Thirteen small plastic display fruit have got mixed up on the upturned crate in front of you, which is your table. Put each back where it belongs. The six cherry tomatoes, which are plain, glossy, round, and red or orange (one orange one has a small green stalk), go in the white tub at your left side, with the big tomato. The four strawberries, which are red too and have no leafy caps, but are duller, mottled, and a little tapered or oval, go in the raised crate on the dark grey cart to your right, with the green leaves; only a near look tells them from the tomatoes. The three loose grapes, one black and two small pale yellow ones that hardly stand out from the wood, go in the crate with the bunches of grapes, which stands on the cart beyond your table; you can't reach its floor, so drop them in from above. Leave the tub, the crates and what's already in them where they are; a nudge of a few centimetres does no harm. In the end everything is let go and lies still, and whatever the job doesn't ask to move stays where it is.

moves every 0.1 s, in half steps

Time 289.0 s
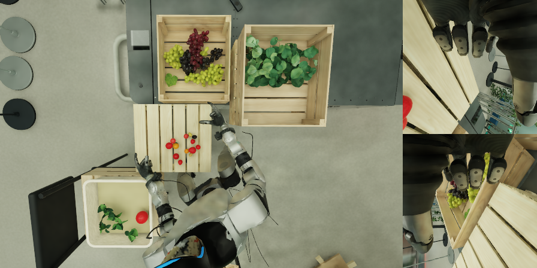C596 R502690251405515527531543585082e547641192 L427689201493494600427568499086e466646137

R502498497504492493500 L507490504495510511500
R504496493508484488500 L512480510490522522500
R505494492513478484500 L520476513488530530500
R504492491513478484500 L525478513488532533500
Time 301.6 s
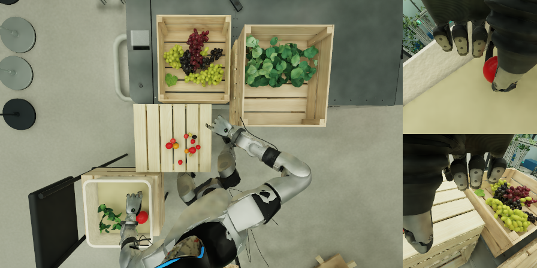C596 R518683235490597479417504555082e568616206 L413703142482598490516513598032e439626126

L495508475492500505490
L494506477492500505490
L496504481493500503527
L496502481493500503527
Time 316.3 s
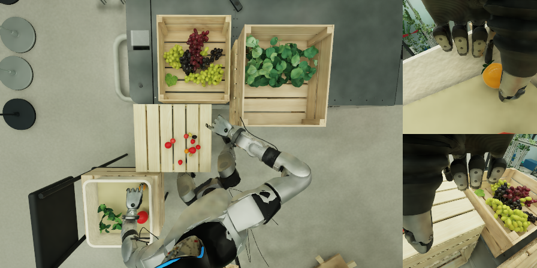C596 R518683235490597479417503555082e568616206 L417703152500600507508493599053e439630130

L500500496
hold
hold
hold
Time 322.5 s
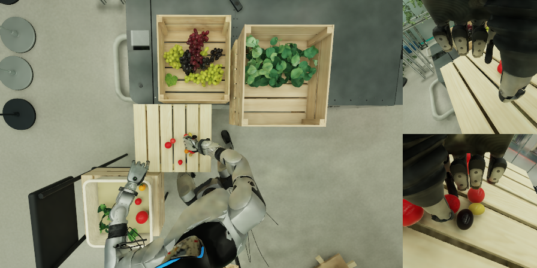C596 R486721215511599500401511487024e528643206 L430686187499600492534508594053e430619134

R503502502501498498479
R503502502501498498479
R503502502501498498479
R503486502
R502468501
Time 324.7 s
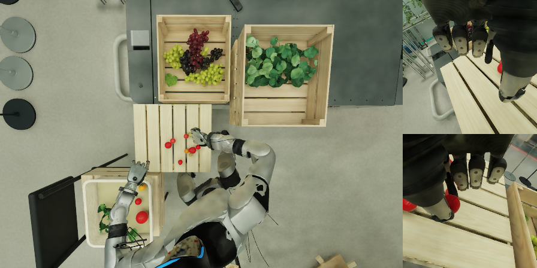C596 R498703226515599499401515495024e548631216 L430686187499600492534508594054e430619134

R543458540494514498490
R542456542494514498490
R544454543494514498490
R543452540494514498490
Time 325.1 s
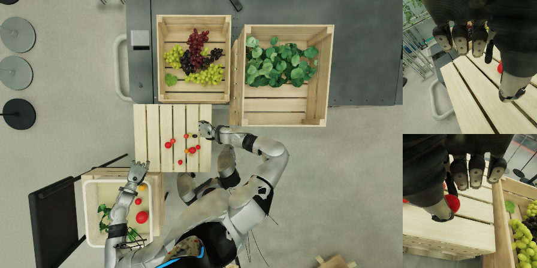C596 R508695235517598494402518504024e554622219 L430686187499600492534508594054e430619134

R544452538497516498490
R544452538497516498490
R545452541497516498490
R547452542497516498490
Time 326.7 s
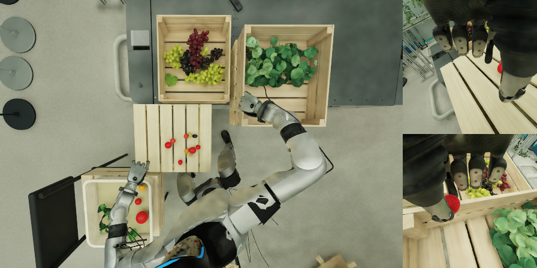C596 R549673258524595481417531546024e562597220 L430686187499600492534508594054e430619134

R585526524504534486490
R581534521504534486490
R575546517505534484490
R571550515506532483490
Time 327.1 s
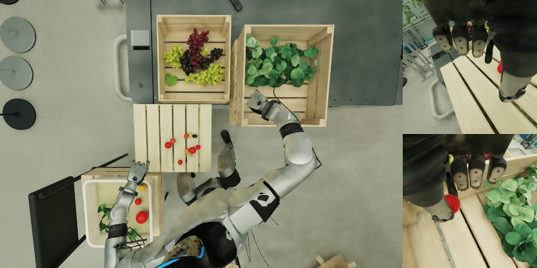C596 R560682260525594475430535563024e561606220 L430686187499600492534508594054e430619134

R561558508507530481490
R554562504507530478490
R540560500507526478490
R533550500506522480490
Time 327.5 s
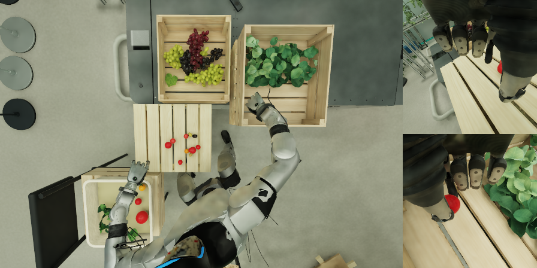C596 R563695258527592472444538573024e558618219 L430686187499600492534508594054e430619134

R532538502507518481490
R526528500505514484490
R523520501504510486490
R519516500503508488490
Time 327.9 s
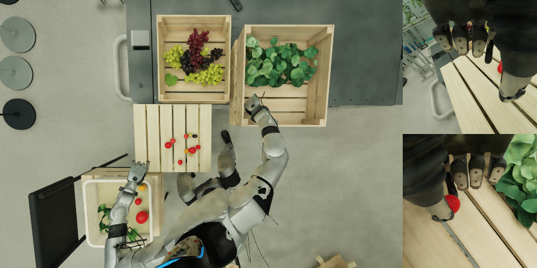C596 R563701258529592472450539577024e554623219 L430686187499600492534508594054e430619134

R519514500503508488490
R522510500502506489490
R521508501502506489490
R519508500502504489490
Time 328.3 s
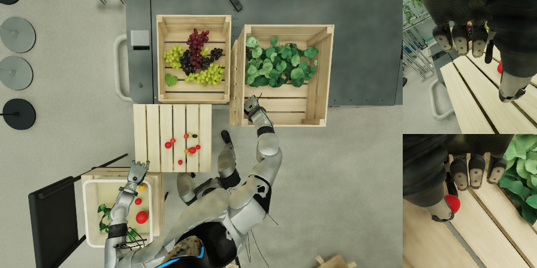C596 R562705257530591471455540579024e550627219 L430686187499600492534508594054e430619134

R517506499501504491490
R521502501501502491490
R521498501501502491490
R519498500500502493527
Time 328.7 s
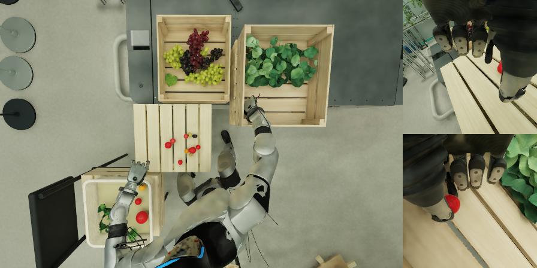C596 R562706257531590471456541580025e548628219 L430686187499600492534508594054e430619134

R519496500502502494527
R522494502502502494519
R518494502
R519494503
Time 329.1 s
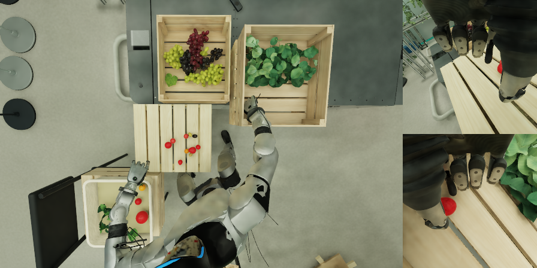C596 R563706257532590471457541581045e549629219 L430686187499600492534508594054e430619134

R513496501
R512496500
R503500499
hold
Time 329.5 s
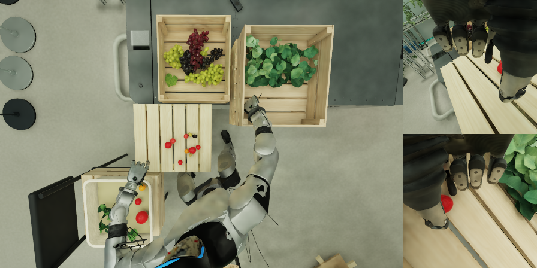C596 R564706257533590471458541581045e549628219 L430686187499600492534508594054e430619134

hold
hold
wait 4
R500472500 L516508505498498499500
R499444502 L530516512
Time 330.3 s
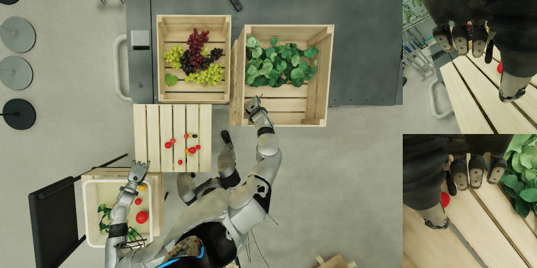C596 R567703256536589471459543580045e552626219 L431686188499600491533508594054e430620134

R497428519502494508500 L540520516499496497500
R487434535501488517500 L542520513
R500452529497490515500 L532514509499498497500
R494448517497488515500 L532514506498498496500
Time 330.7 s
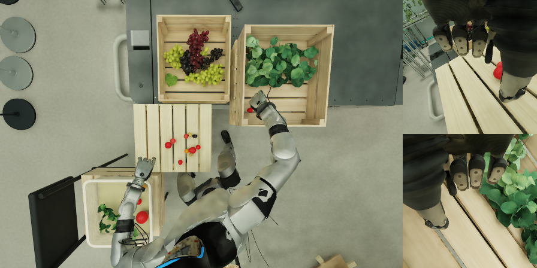C596 R567692261533590473451541577045e559616219 L437689191500600491531508595054e432624135

R487434513499486513500 L533514507
R479426515501484513500 L535514508499498494500
R456436502502484516500 L537514509500498496493
R445438493502484516500 L541516510499496497493
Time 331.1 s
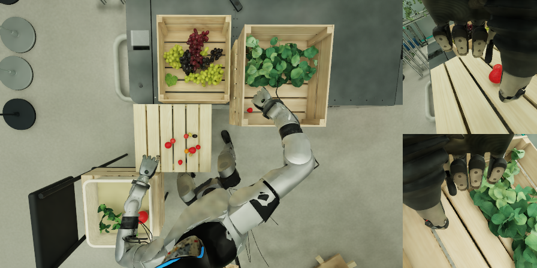C596 R566681262531592475442539572045e562606219 L441691192502600491530508595054e433627135

R447450497503488514500 L536512507
R441458495503488514500 L540512509498498496500
R435460489503486514500 L546516510499498494500
R428464482503484514500 L553518513499498494500
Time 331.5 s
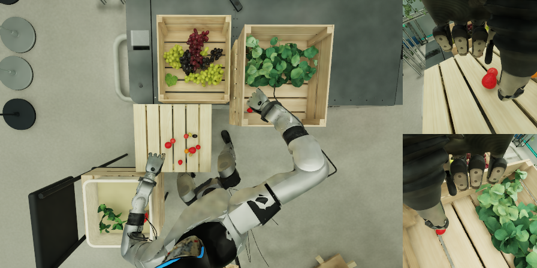C596 R557672259528594479433535565045e563596219 L448693195505599491527508596051e437632137

R421474478502484516500 L551518514498496496500
R420488472503484514500 L552520512498496496500
R423496472502484511500 L553520510498496496500
R426508471502484511500 L551520509498498496500
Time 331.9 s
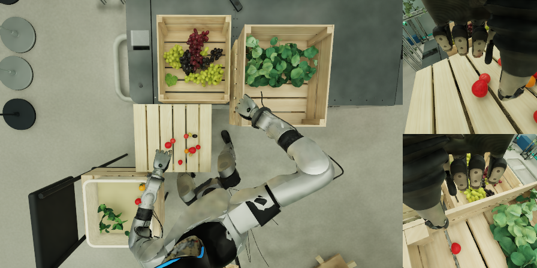C596 R544671254523595481425530559045e563593218 L456696198507599490524508597051e441637139

R430514472502484511500 L552520508495498497500
R433522471502484511500 L555520507495498497500
R437526469502484508500 L554518509498496496500
R441528467503484507500 L554518509
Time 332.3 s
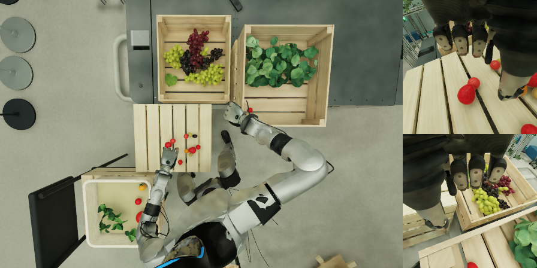C596 R535675248519596482419526552045e564598218 L463698200509599489522509597051e445640141

R443528466503484507500 L555518507498498496500
R464516479504490505500 L539514502
R467512481504492505500 L538512501497500498500
R466510478504492505500 L539510502
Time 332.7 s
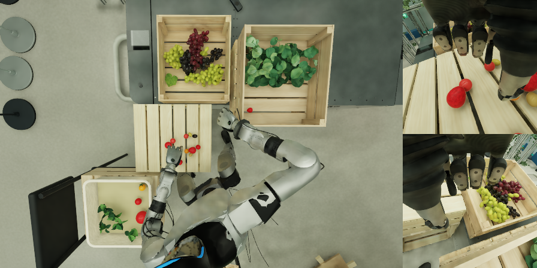C596 R527680243518597484415523546045e564604218 L470701201510599488519510598051e450643143

R461514472501490506500 L546508503498500496500
R472504484502494504500 L533506500
R477500488502494504500 L529506500
R478498486502496504500 L533504500
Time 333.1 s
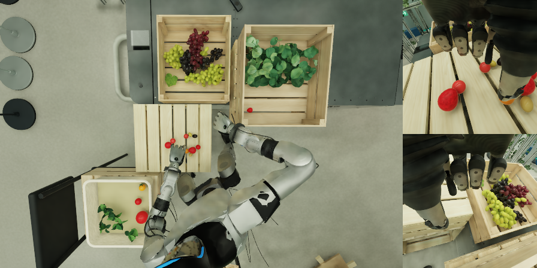C596 R524682240517597485413522544045e564608217 L472702202510599487518511598051e452644144

R476500482501496506500 L532504502499502497500
R478498486501496506500 L531502501
R480498487502496504500 L529502500
R481498485 L529502500
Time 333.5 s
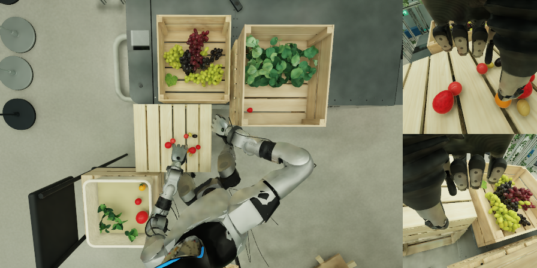C596 R521683237516598486411521542045e564610216 L475703203511599487517511598051e454645145

R480498487501496506500 L531502501499502497500
R483496489501496506500 L529502500
R487496491 L524500499
R487494494 L521500497
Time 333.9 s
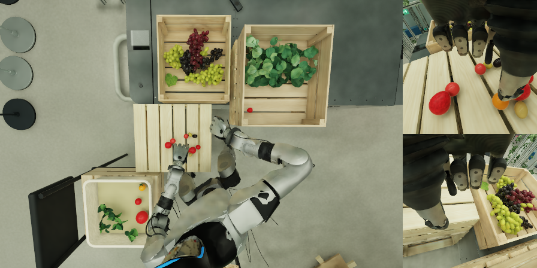C596 R520683236516598487411520540045e564611216 L476703203511599487516512598051e455646146

R489494495 L521498497
R491496496 L521498497
R492496497 L521498497
R492496497 L516498498
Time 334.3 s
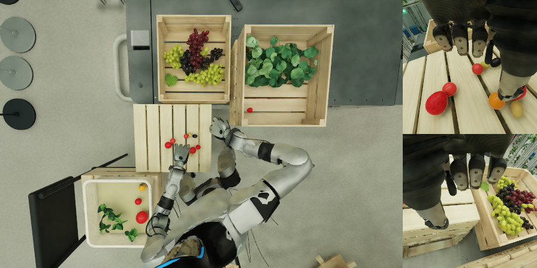C596 R519683235515598487410519540045e564611216 L478703203511598486517512598051e456646146

R493494500 L509496501
R494496501 L506498502
L504498500
hold
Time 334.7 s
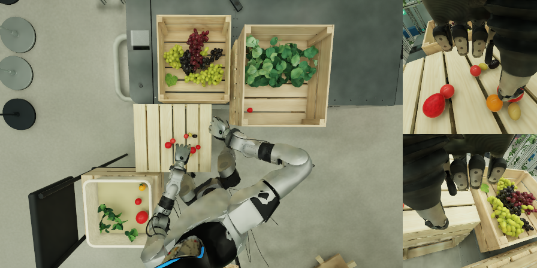C596 R518683235514598487410518540045e564611216 L479703203512598487518511598051e456646146

hold
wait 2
L495518492
L492538483
L491554480
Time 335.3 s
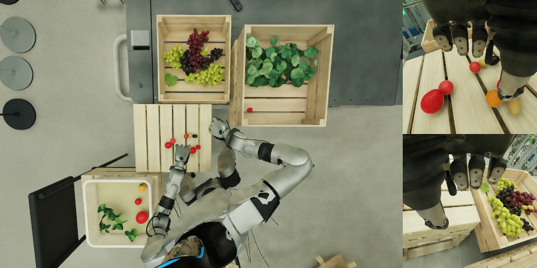C596 R518683235514598487410518540045e564611216 L478705202512598487518511598051e456646145

L493560481
L493556488
L494552491
L496542495
